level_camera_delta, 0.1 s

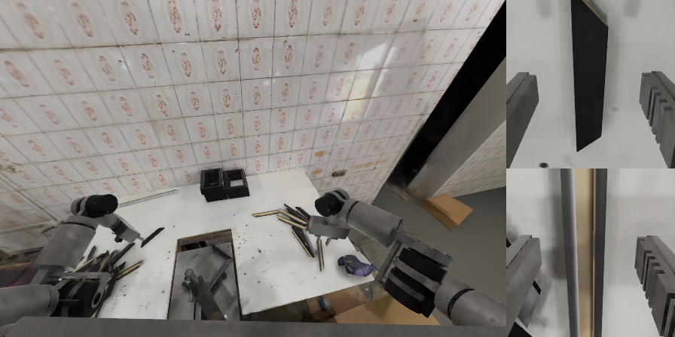R 298 771 388, -1 100 -7, 98 -1 -19, 36. L -545 735 410, 11 98 17, -83 -1 55, 39. Base. Camera 795, -2 64 77, 100 2 0

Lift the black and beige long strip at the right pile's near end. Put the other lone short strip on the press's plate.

R499513499500500500499 L505527507500502500499
